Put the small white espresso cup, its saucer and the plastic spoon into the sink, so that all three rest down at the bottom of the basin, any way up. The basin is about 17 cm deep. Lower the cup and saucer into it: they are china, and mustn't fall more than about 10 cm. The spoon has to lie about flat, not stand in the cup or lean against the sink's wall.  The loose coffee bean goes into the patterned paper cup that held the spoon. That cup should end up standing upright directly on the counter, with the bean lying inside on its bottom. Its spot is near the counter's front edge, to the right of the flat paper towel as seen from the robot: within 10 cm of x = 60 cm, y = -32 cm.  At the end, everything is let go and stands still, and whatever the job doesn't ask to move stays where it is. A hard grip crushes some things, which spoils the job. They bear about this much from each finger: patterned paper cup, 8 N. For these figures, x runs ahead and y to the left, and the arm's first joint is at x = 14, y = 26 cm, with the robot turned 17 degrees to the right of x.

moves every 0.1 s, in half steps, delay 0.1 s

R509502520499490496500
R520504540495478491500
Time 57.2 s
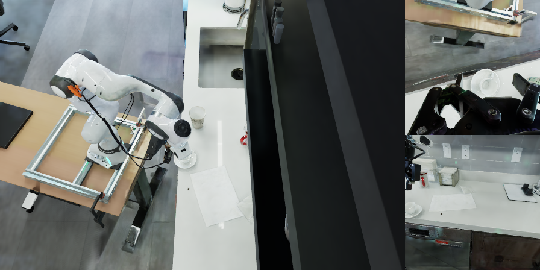C557 R461845453474593527521478595088e374751485

R538506575492458485500
R552508606489442480500
R558508627485430479500
R559508635483422479500
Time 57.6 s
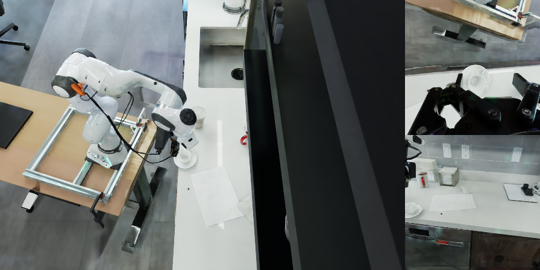C557 R467846464474595520500480598088e374751486

R559508633481418481500
R560510627481416483500
R563510624480416487500
R567512622481414491500
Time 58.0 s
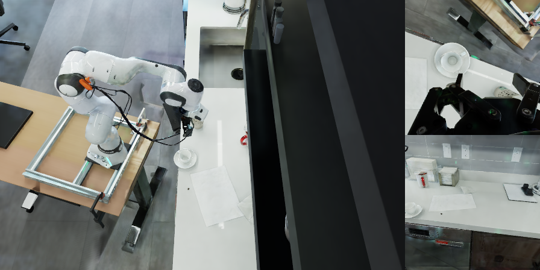C557 R476848487478598501459490591088e375751489

R575512624480414499500
R583512627479416503500
R587512624479420507500
R588512620480424509500
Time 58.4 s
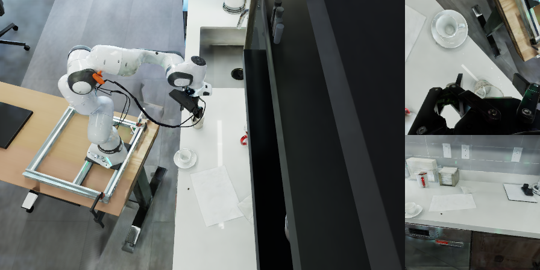C557 R484849507484597483425499566088e382751491

R575508597482438509500
R561504575486452510500
R540498539490470511500
R526492514493484507500
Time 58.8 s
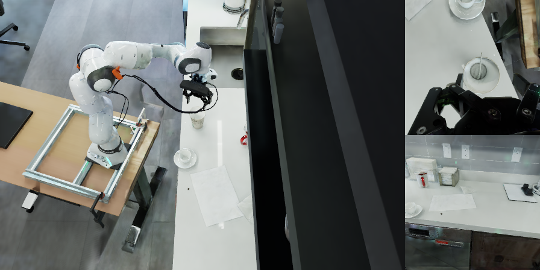C557 R493852522489595471408502540088e394753494

R516488499495492505500
R509486495495496503500
R505486495495496503500
R505486495495496503500
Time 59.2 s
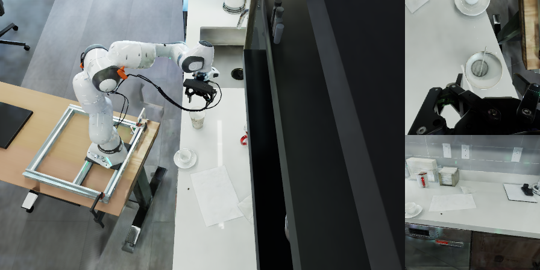C557 R495852524489595469407501536088e398754495

R505490497
R504496501
hold
hold
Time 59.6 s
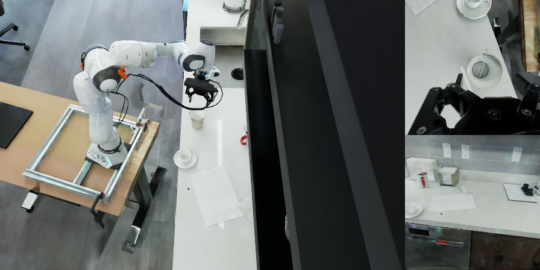C557 R495851523488594468406500535088e399754495

hold
hold
hold
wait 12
R488506484500504500460
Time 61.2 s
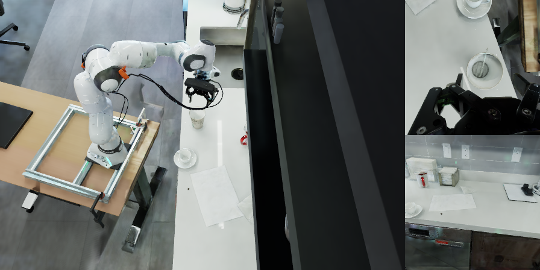C557 R496851523488594468406500534088e399754495

R479514468500508500460
R466528448500512500460
R456540434500514498460
R461548443503512496463
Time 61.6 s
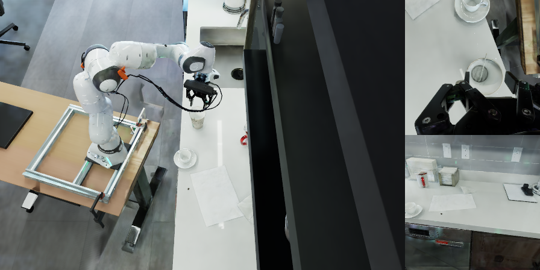C557 R493853519486593467407499537060e398754495

R471554457505508495473
R480552472505506495483
R487550482505504495493
R493536491505504493500
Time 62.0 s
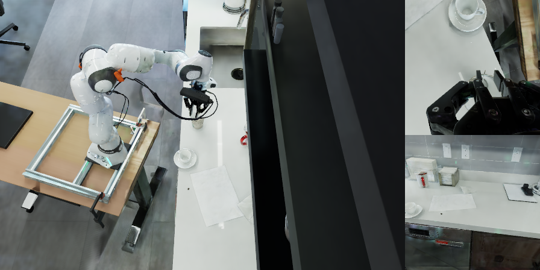C557 R489859513484593467408498540028e396753494

R497522493505504493500
R501514496503502492472
R503508496503502492472
R503508496503502494475
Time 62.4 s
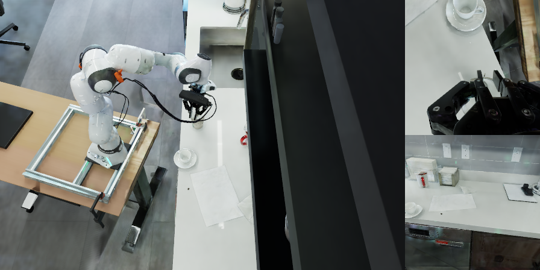C557 R488862512484593467408498540020e396753494

R503508496503502494485
R501506496503502494495
R498506498
R498504500
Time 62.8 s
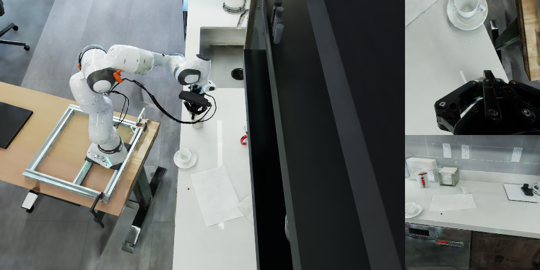C557 R489862512486594468409500541002e395753493

R496504501
R498504502
R498504502
R499502504
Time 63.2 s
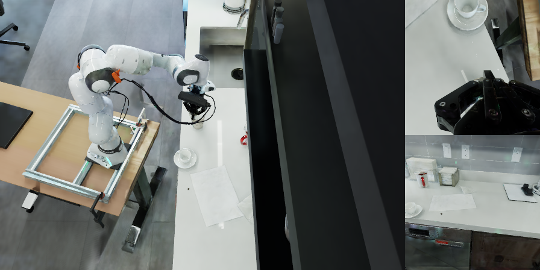C557 R489863511487594468409501541002e393753493

R499502504
R496484497504500501499
R493464491
R487432480513500496499
R481402468521498493499
R474384459532498489499
R467376452539498486499
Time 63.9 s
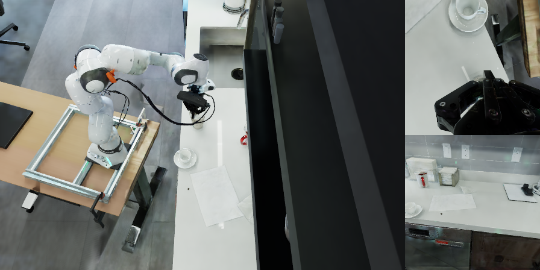C557 R489856509489596474409501542002e387752492

R464394458537496486499
R465414466532494489499
R470448483521494493499
R478474496512494498499
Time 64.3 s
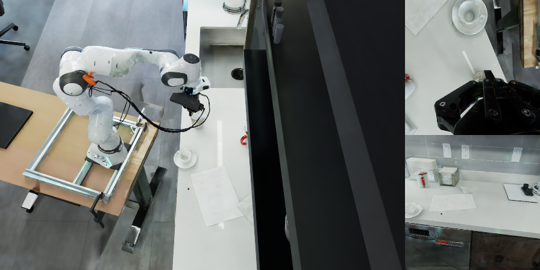C557 R487842503497599490410502544002e373752489

R485490504508494501499
R493496507506494503499
R497496506506494503499
R499494506504494503499
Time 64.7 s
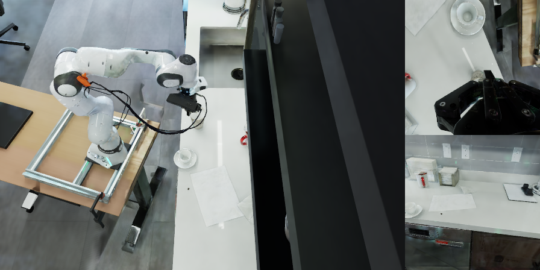C557 R484839501499600493410502543002e368752488

R499492504504496503499
R499492504
R499492504
R499494504
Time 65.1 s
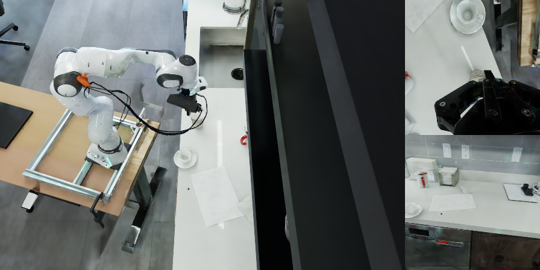C557 R484840502498600495409501542002e368752488

R499494504
R500496502
hold
hold
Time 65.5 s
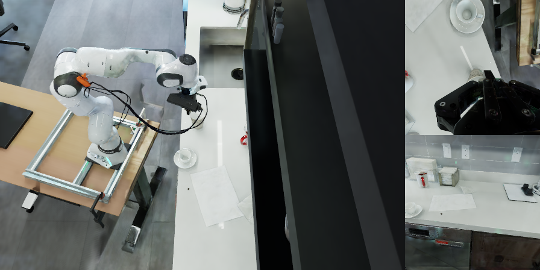C557 R484838502498600495409500541002e368752488

hold
hold
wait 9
R506504525502498500499
R510508550506494501499
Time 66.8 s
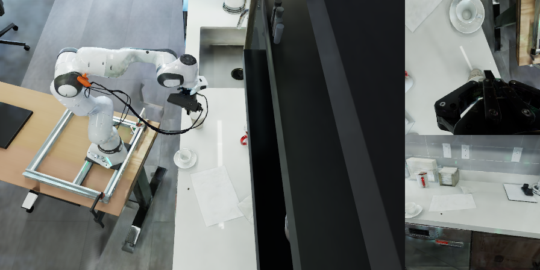C557 R484839502497600495409500541002e369752488

R520516599512490500499
R531520635516486501499
R542526663518484499499
R550530676521484497499
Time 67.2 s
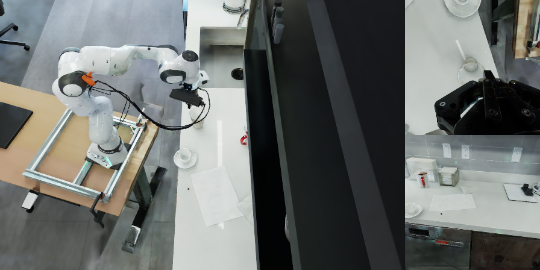C557 R485840516496600501407496536002e373752488

R553534681521484497499
R556536679523484498499
R556540679523484496499
R558542680523484496499
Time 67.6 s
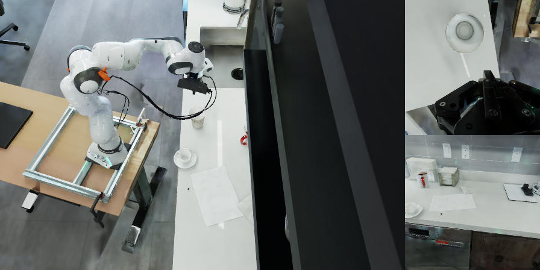C557 R491844543495599511404493526002e385752491

R556546677523484496499
R558548680525482496499
R558552678525482494499
R560556678525480494499
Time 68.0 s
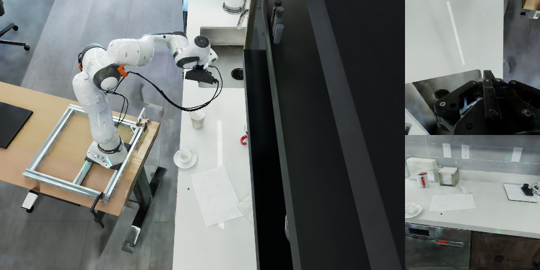C557 R496851569495597522402491516002e399754497

R560560678526480492499
R560564678528480492499
R560566678528482492499
R560568678528482490499
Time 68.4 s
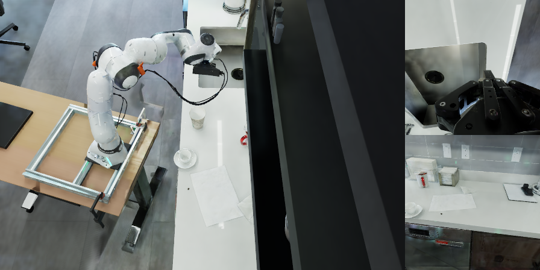C557 R501859592494595531401492507002e413760504

R560574676528482490499
R559580674528482490499
R557598661526484490499
R555614649524486490499
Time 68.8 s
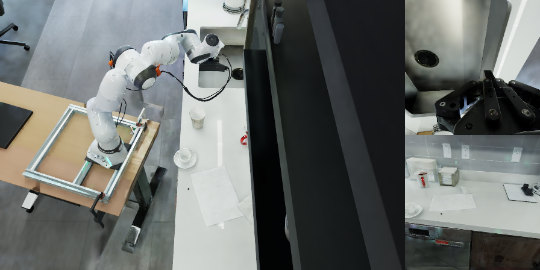C557 R506870616493591540400494497002e427772514

R549638622520490491499
R544652602518492491499
R538664575513496492499
R535668558510498491499
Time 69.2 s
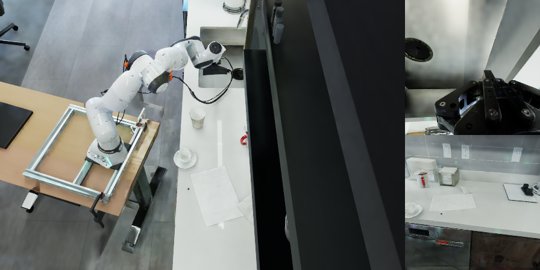C557 R510894635492588548401495491002e439792525

R531660546508498491499
R530652541508498489499
R531620535506500489499
R531590531506500489499
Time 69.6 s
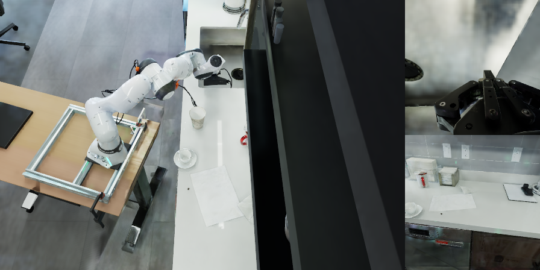C557 R510921639490587549401495490002e445810531

R530546527506500489499
R531512521506500489499
R528492517504500488525
R524486512504498490525
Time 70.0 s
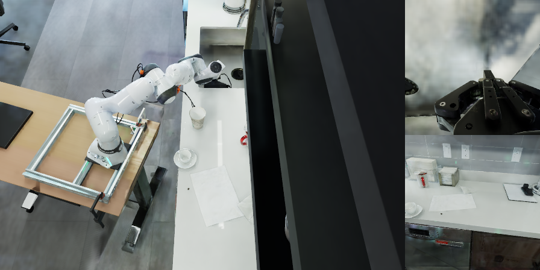C557 R511931642491586550401495491003e446821534

R521486509504498490524
R517490507503498492514
R513494506503500492505
R507498505
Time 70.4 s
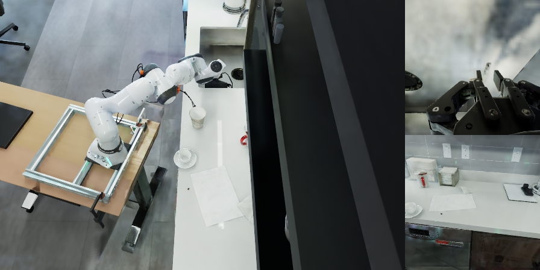C557 R513929642493586550401498490027e446821534

R504500503
hold
hold
hold
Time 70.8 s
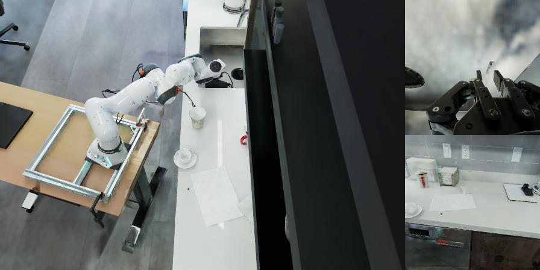C557 R514930643495586551400500490027e446822534

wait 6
R496500499
R496500499
R496500497
hold
hold
hold
hold
hold
R500472498
R499446496
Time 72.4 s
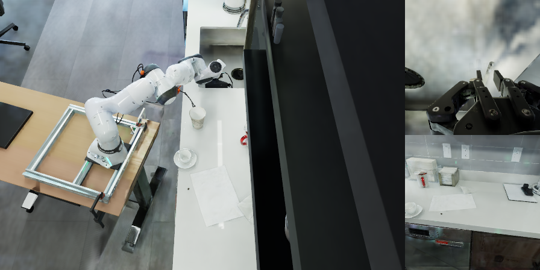C557 R514930643495586552400500490027e446821534

R499398494
R496358489
R491328482
R484314475493500507500
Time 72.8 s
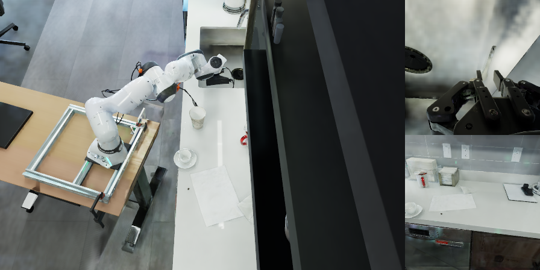C557 R516920644497585553401503490027e446816532

R479312470492500509500
R479314468492500509500
R478320462493502507500
R477326458493502507500
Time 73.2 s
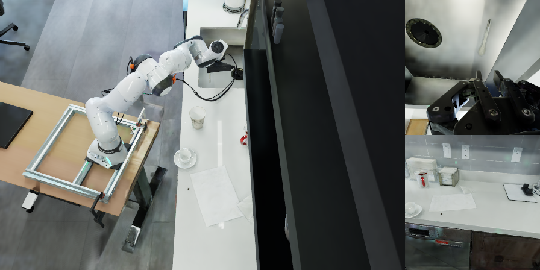C557 R517891644497584553401503489027e442799528

R470344424489500506500
R463362395487500504500
R455406355483498503500
R446442325481498503500
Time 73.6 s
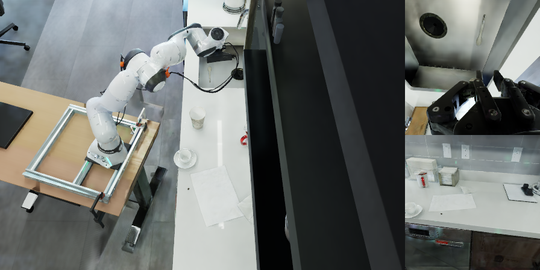C557 R516863635497586551401504488027e434782520

R438474307479496503540
R433488303481494503540
R429492304484494501540
R426490308484494501540
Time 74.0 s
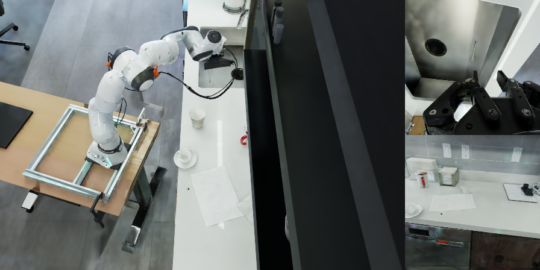C557 R512859609497591542401504485044e424768508

R428486310486494500539
R429484312486494500530
R431482314486494500521
R435480315486494500512
